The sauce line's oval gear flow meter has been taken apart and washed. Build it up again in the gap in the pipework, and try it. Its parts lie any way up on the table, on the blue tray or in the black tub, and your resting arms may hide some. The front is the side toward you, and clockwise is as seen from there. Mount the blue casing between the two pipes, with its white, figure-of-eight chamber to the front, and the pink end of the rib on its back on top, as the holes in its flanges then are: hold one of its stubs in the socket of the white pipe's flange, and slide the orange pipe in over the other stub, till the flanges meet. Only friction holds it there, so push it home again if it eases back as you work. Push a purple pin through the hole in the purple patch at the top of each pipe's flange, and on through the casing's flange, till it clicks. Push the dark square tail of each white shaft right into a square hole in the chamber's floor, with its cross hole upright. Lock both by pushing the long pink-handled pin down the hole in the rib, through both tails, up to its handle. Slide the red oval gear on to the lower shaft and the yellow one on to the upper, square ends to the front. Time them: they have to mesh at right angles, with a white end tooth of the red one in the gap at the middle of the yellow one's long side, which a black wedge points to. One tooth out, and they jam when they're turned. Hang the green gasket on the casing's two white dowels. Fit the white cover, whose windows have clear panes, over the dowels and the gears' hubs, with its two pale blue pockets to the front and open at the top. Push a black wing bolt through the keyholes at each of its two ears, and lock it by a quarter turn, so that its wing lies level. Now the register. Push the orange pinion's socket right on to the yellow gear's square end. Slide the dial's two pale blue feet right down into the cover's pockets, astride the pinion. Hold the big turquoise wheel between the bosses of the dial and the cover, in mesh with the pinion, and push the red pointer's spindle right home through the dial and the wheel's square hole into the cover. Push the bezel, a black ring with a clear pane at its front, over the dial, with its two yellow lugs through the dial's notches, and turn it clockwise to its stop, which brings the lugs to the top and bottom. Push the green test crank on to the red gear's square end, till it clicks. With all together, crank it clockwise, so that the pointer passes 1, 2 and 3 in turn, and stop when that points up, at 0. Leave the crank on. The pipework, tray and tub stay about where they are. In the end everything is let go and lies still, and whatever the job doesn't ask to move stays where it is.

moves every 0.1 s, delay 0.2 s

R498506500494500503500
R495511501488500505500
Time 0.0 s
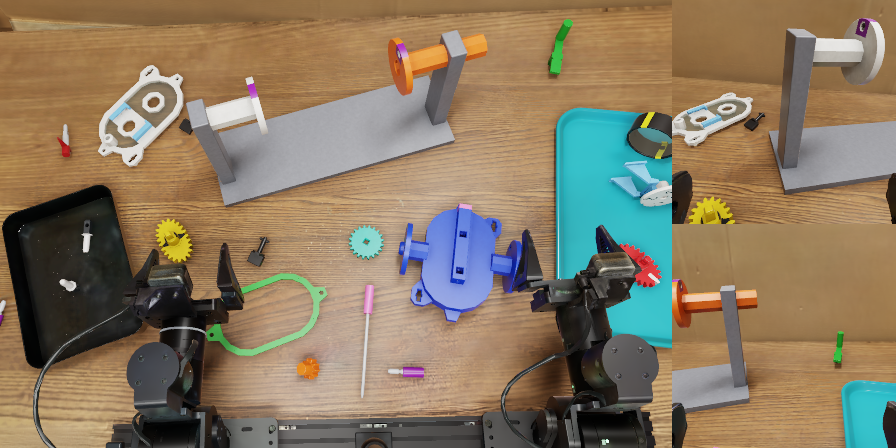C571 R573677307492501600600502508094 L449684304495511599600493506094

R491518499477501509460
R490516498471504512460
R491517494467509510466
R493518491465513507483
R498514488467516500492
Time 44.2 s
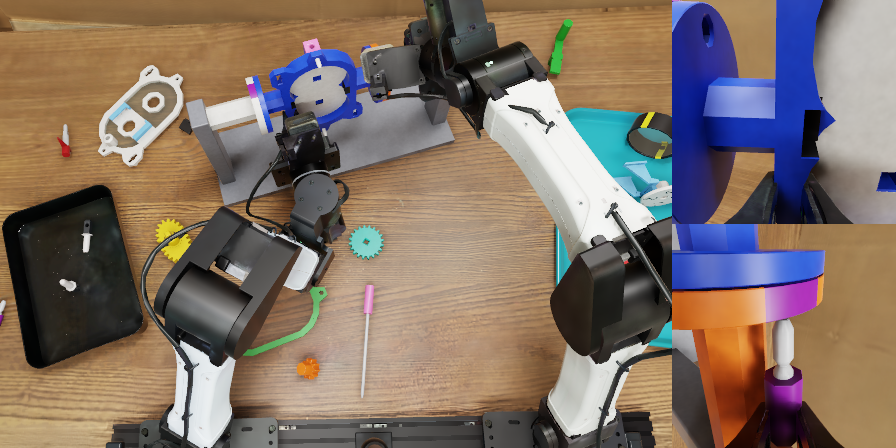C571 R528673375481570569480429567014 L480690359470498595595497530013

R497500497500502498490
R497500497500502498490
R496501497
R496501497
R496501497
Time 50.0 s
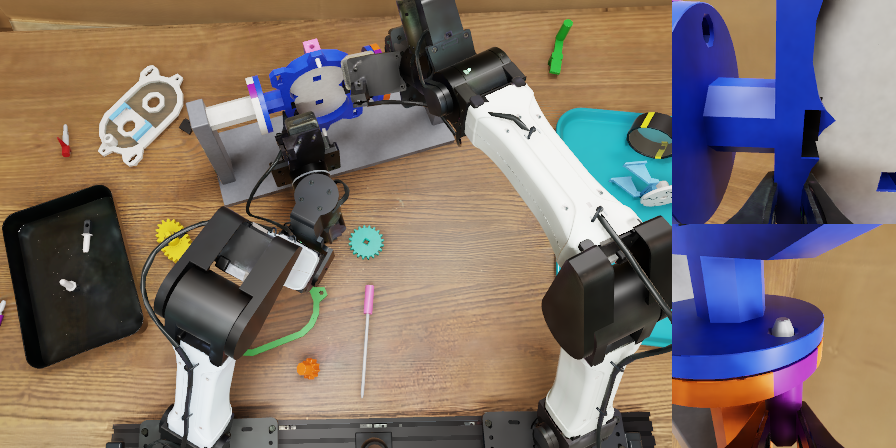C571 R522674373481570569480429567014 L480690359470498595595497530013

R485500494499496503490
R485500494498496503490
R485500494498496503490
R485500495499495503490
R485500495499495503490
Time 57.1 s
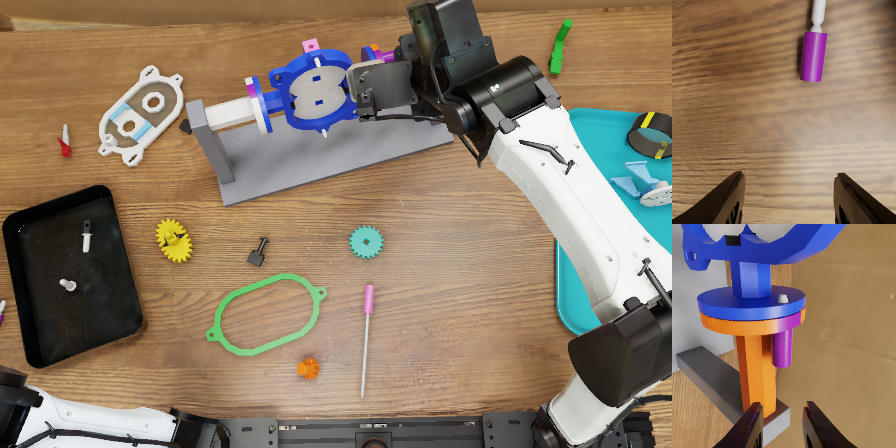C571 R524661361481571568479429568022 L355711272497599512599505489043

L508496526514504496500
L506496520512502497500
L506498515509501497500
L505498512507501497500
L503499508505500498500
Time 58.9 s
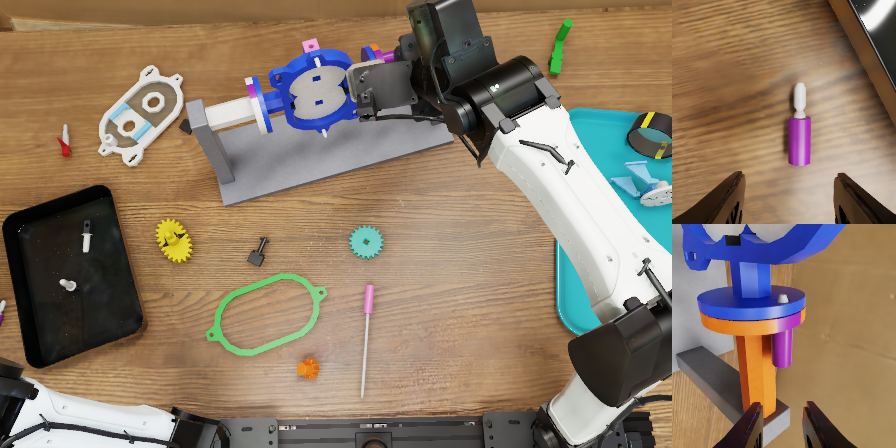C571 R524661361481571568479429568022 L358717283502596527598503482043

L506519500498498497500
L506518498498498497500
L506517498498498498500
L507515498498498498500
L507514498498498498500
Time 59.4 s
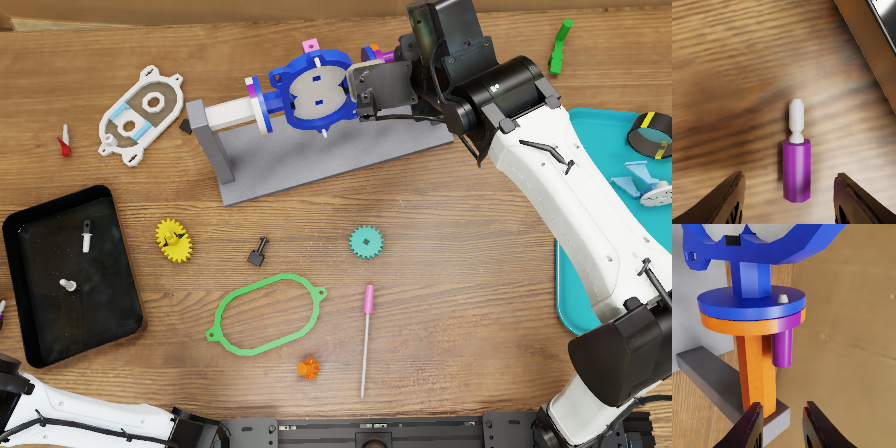C571 R524661361481571568479429568022 L358723285503596527598502481043

L506515498498498497500
L506515497498498497500
L506512497498498497500
L506508497498498498500
L505507497498498498500
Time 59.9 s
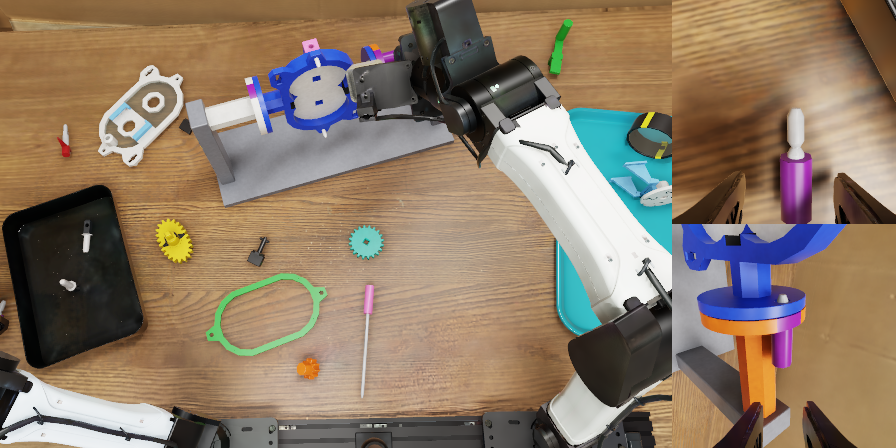C571 R524661361481571568479429568022 L359726285504596527598502481043

L505507496498498498500
L505507496498497498500
L504506496498498499500
L502504497
L501502497
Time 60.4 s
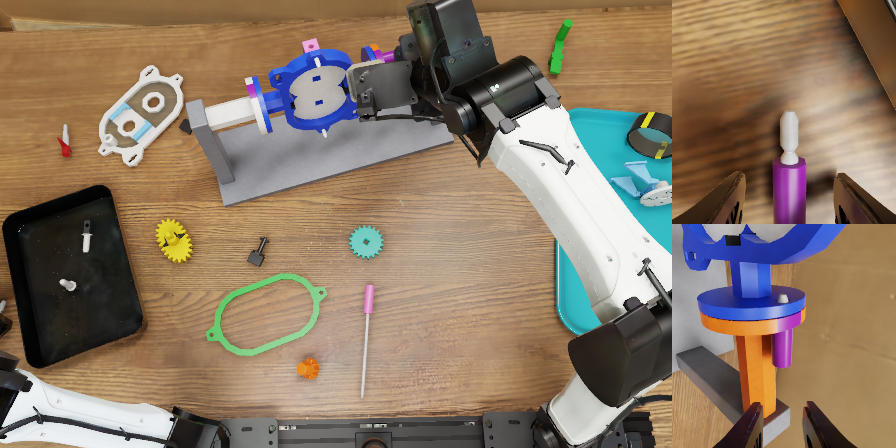C571 R524661361481571568479429568022 L360728285505596526598500482043

L500500498
hold
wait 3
L500501499500500500462
L500500499500500500462
L503500499500500499484
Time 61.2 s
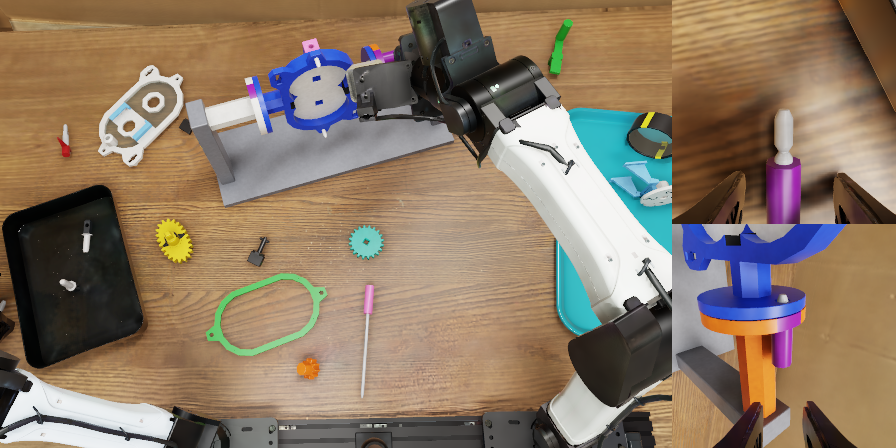C571 R524661361481571568479429568022 L359728285504597526598501482032

L504500499500500498492
L503500499500500498492
L503500499500500498492
L503500499
L503500499
L501497499
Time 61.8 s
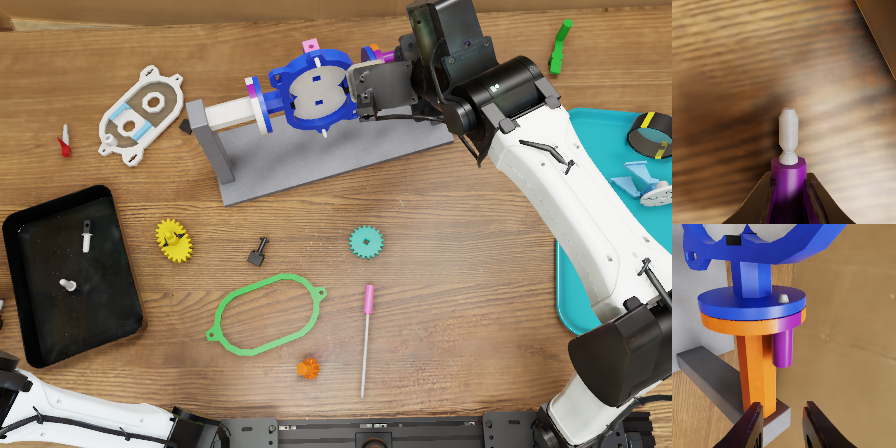C571 R524661361481571568479429568021 L359728285503597526598502482014

L500493498
L500480499
L498467502501501502490
L497450517503506508490
L492433532506510516490
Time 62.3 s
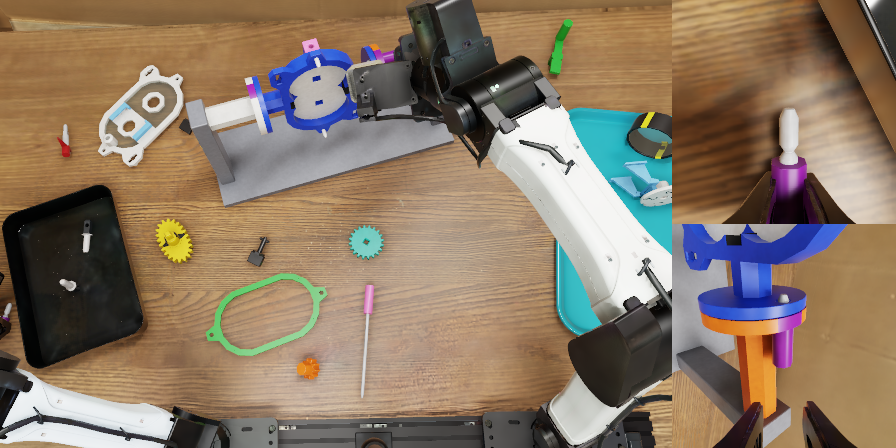C571 R524661361481571568479429568021 L364728283511597523598493482014

L498420551508516522490
L507418560510519523490
L520422561511521522490
L526425557511521521490
L532426550511521520490
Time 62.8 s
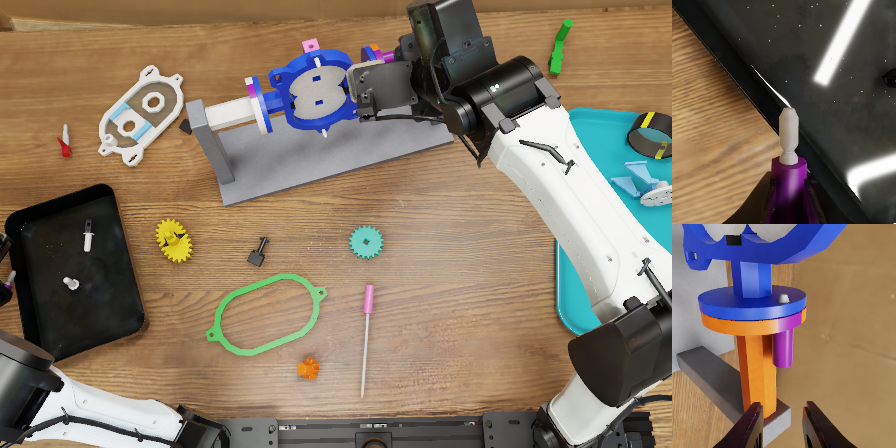C571 R524661361481571568479429568021 L372710296505597524594503467014

L537426546512522520490
L541425542513522520490
L546424538514522519490
L550425532515521519490
L552425527517521518490
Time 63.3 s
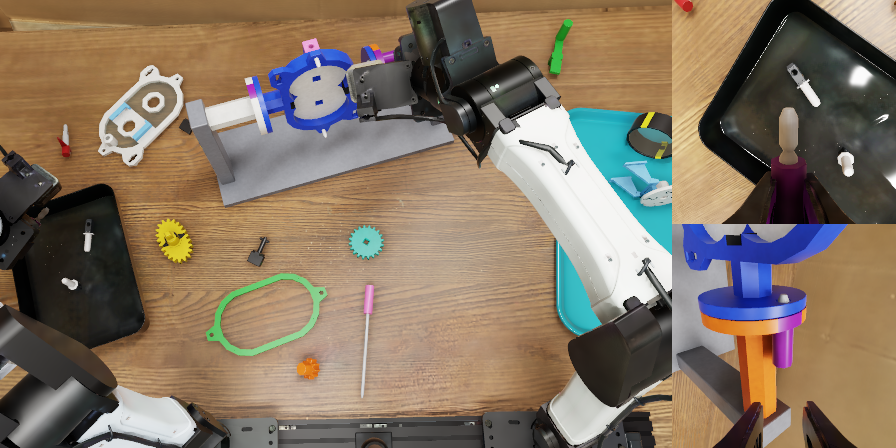C571 R524661361481571568479429568021 L389691313498595531581520444014

L554434528516521516490
L555444531516520513490
L554464542513519509490
L552478552512518506490
L553487557511516504490
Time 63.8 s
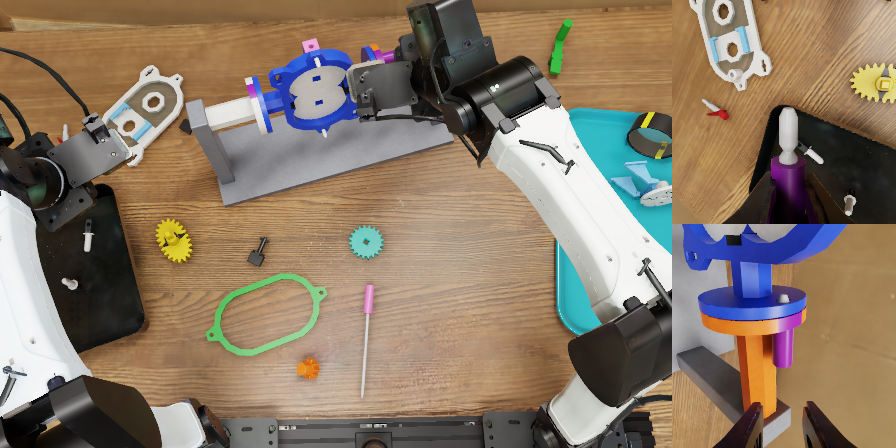C571 R524661361481571568479429568021 L417671325497590544554539425014

L556496557509514502490
L560500551508513501490
L562497548509512500490
L550492538509509500490
L545493531507508498490
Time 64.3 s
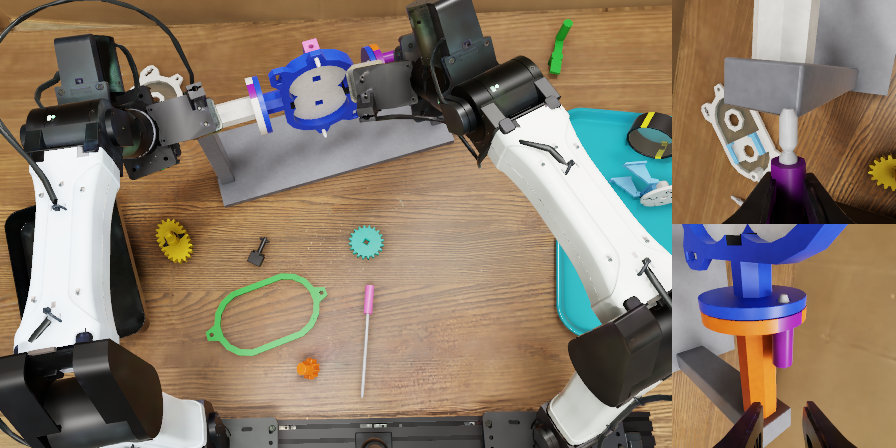C571 R524661361481571568479429568021 L442675344506587548532544416014

L546494525506510493490
L546495521506512490490
L544498515504512488490
L531499509502509490490
L518499507501505493490
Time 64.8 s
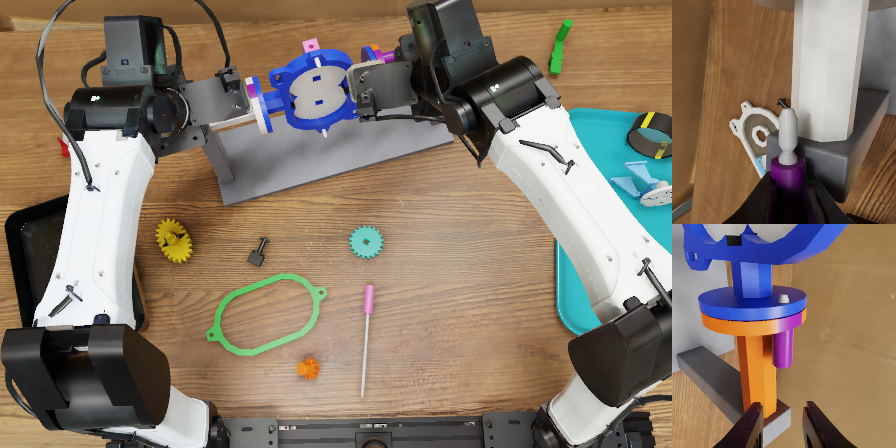C571 R524661361481571568479429568021 L449674351502585553526551418014

L515499507501504494490
L512499506501503496490
L510499505501502497490
L505498504
L501497503
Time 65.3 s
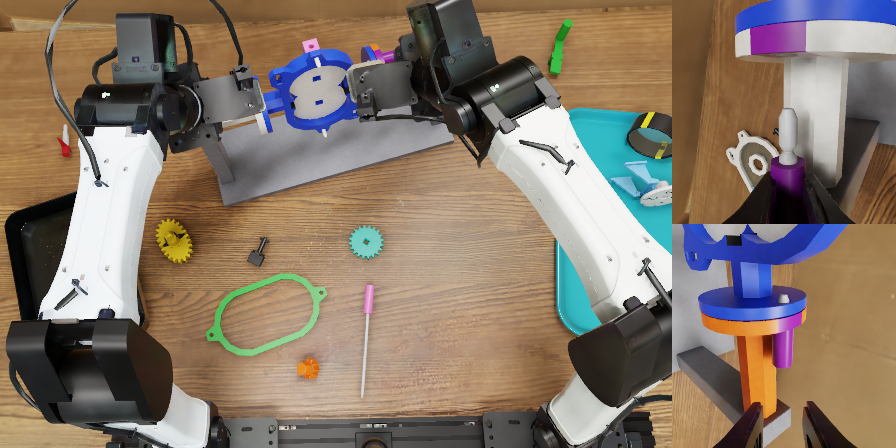C571 R524661361481571568479429568021 L455674352510584553525549417014

L501496503
L501497502
L500497502
L500497501
L499497501
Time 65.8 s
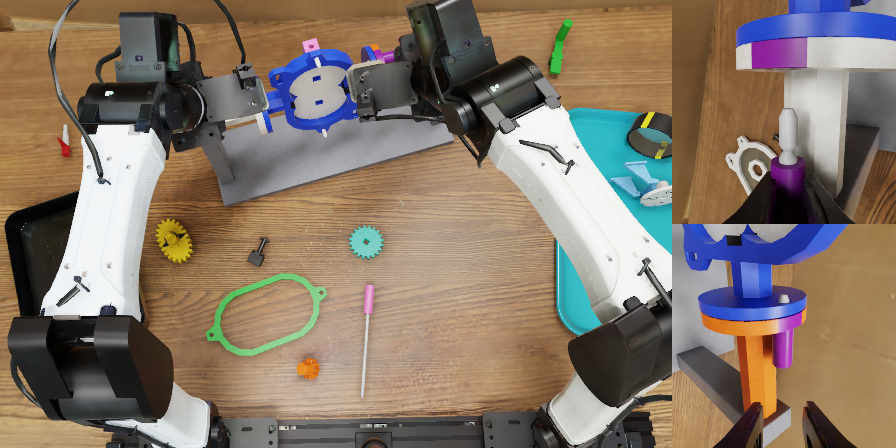C571 R524661361481571568479429568021 L456675353511584553525549417014

L499497501
L499497501
L499497501
L499497501
L499497501
L499497501
L500497501
L501498501
L503498502500500501490
L505498503
L503498503
L501499501500499502490
L499498501
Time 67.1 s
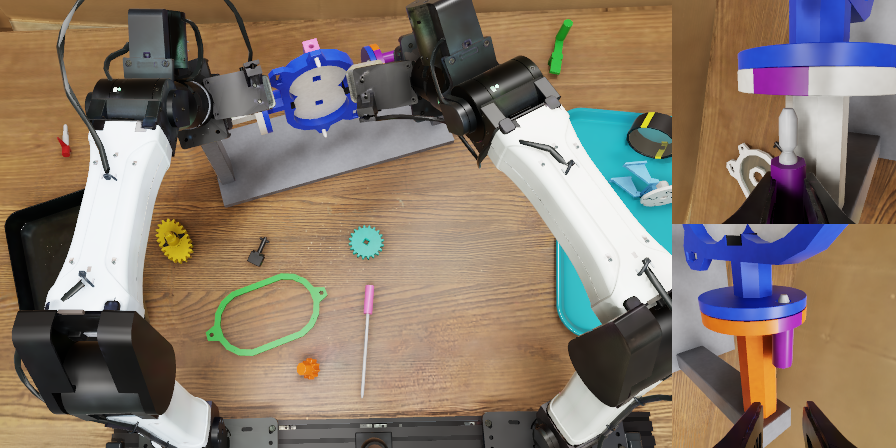C571 R524661361481571568479429568021 L458675354512584553525549416014

L498498501500499503490
L497498500500499503490
L495498499500498503490
L495498499500498503490
L495498499
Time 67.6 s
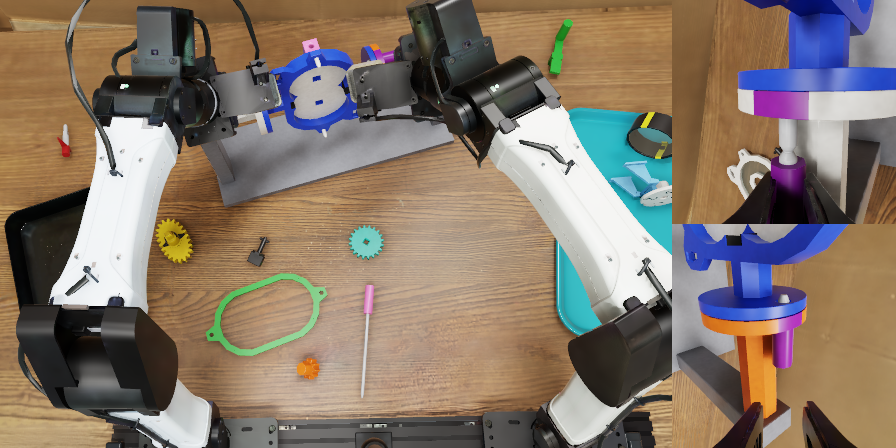C571 R524661361481571568479429568021 L460675355513584553524549416014

L495498499
L495498499
L497498499
L498499499
L499498500
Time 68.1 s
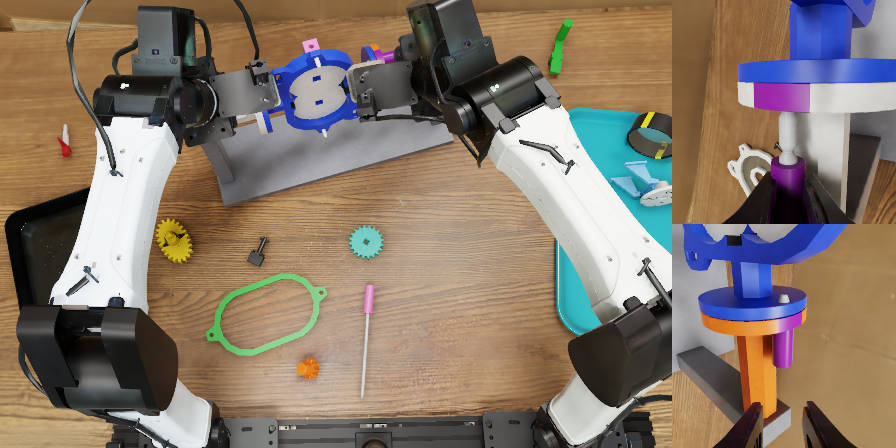C571 R524661361481571568479429568021 L459675354510584553524549416014

hold
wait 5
L499498499500501499490
L498499499
L500499500
L504499500
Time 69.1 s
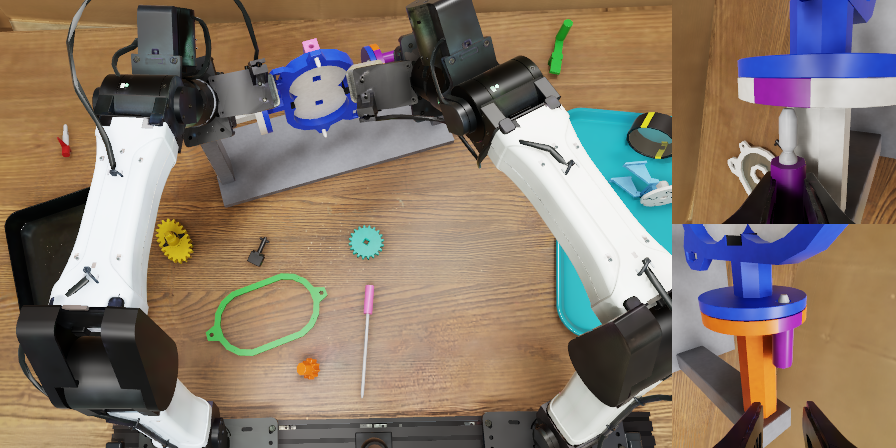C571 R524661361481571568479429568021 L459675354509585552524549416014

L506499500501500499490
L507499501
L507499501501499500490
L506499501
L503499501
L503499501
L503499501
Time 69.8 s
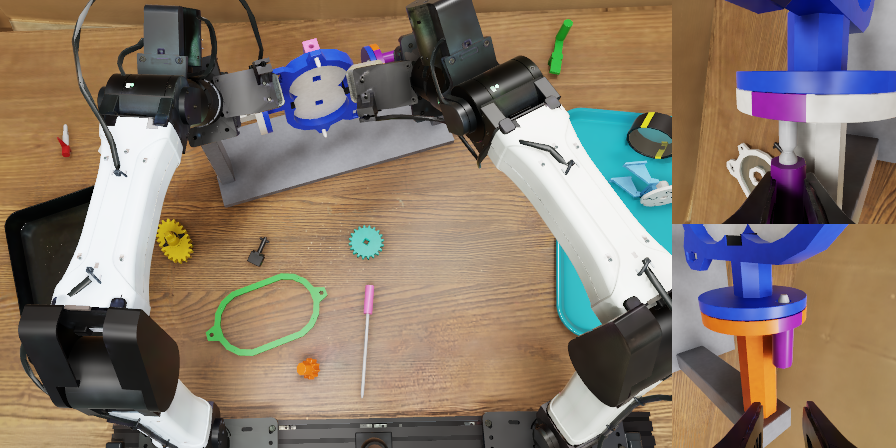C571 R524661361481571568479429568021 L460675354509585552525549416014

L503499501
L503499501
L503499501
L502499501
L502500500
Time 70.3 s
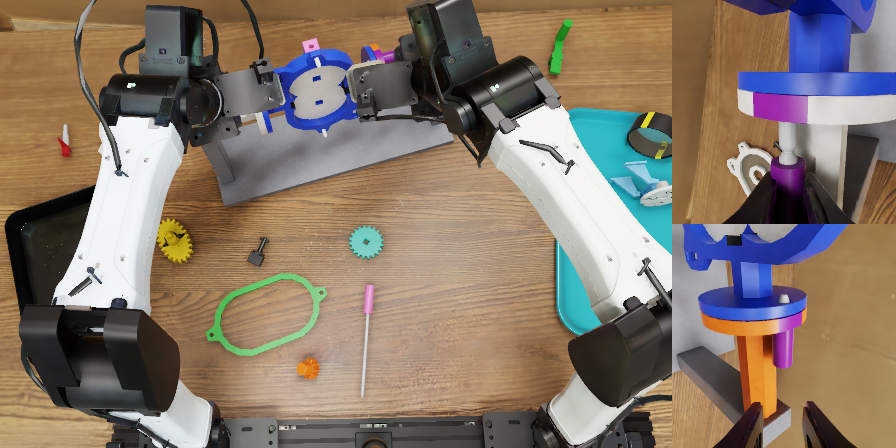C571 R524661361481571568479429568021 L460675354508585553525549417014

L502500500
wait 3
L503500500
L506499500500502498490
L510499501500502497490
L513499501501503497490
L517499503501502497490
L518500503500502497490
L516500503500502497490
L517499503499503496490
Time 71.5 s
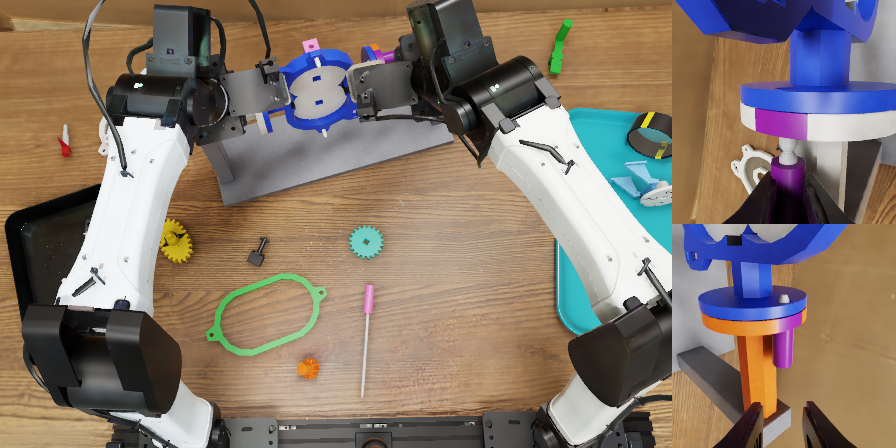C571 R524661361481571568479429568021 L462674355508584554524551417014

L517499503499503496490
L519499503499504495490
L519498503499504495490
L519498502499505494490
L518498502499505495490
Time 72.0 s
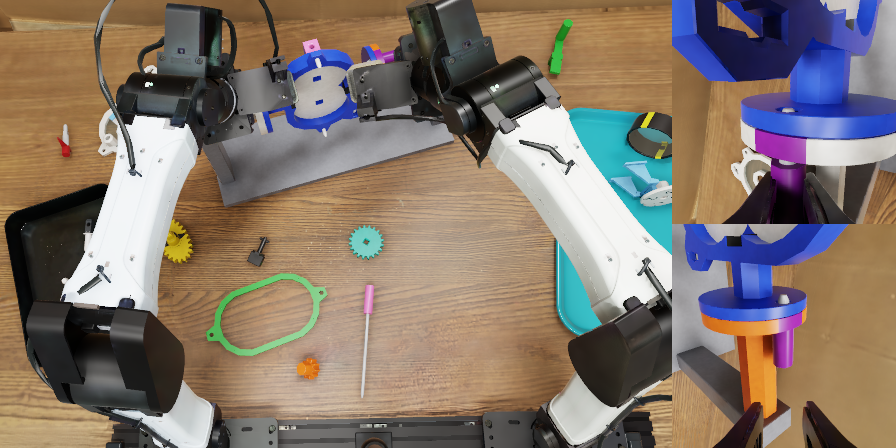C571 R524661361481571568479429568021 L464674355507584554525551418014

L516498501499505495490
L516498501499505495490
L516498501499505495490
L516498501499505495490
L516498501499505495490
L515498501500505495490
L515498501500505495490
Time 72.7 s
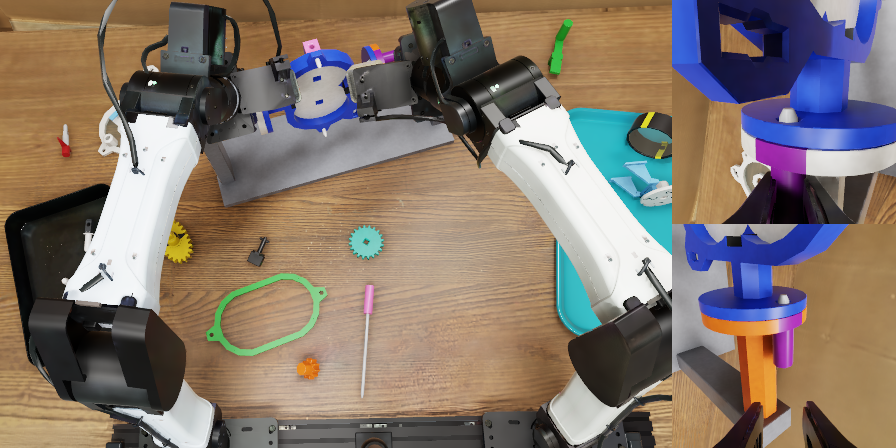C571 R524661361481571568479429568021 L465674356507584554525551418014

L514498501500505495490
L514498501500504495490
L514498501500504495490
L514498501501504495490
L514498501501504495490
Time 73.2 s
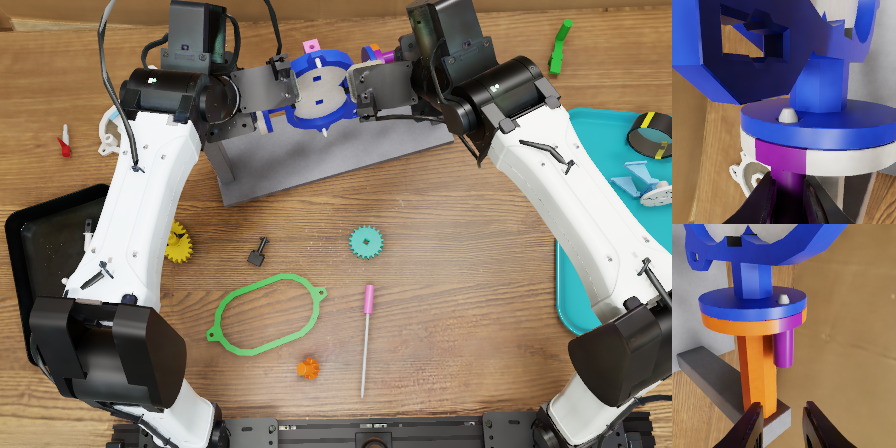C571 R524661361481571568479429568021 L465674356507584553525550417014

L514498501501504495490
L514498501501504495490
L514498501501505495490
L514498501501504495490
L505499500500502498523
L496499500500499500523
L493500500500498501516
L492504498
L492502497
L492500495
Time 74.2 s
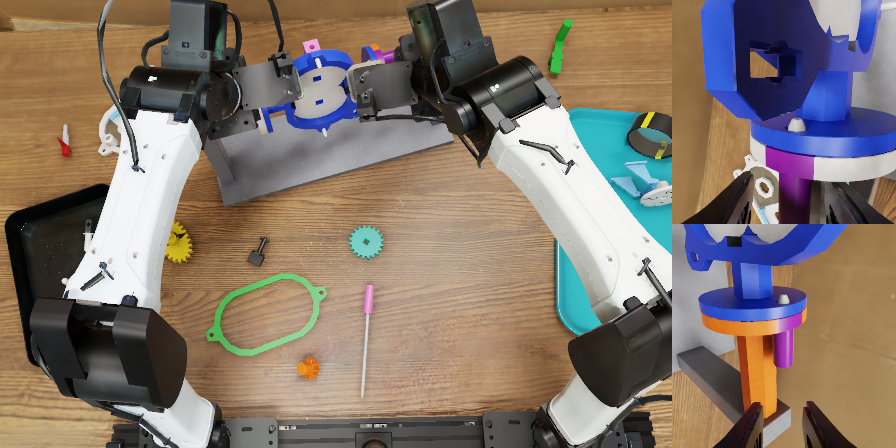C571 R524661361481571568479429568021 L466673356509584554525551417035

L491493491
L491486487
L489476481
L486467477501497502500
L472467479502492503500
L456474483502486504500
L433497489499478504488
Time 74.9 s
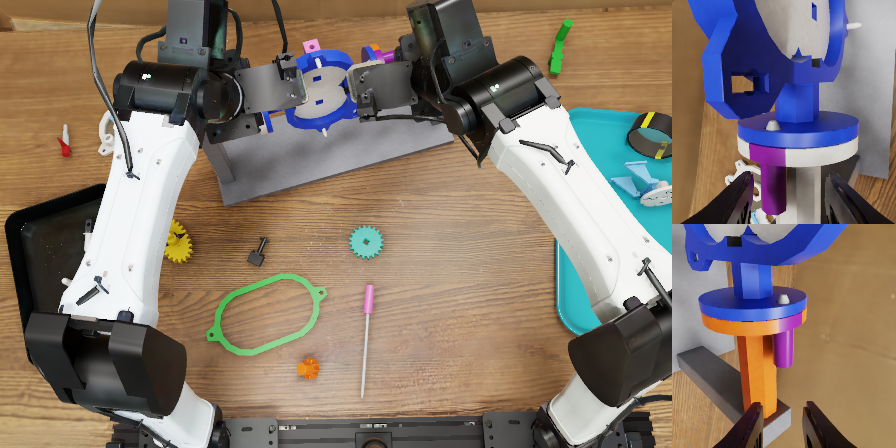C571 R524661361481571568479429568021 L469667351514585551523547415035

L414517493496471503488
L403533491493465502494
L403543485490463501500
L408550479489460500500
L411556476487457500500
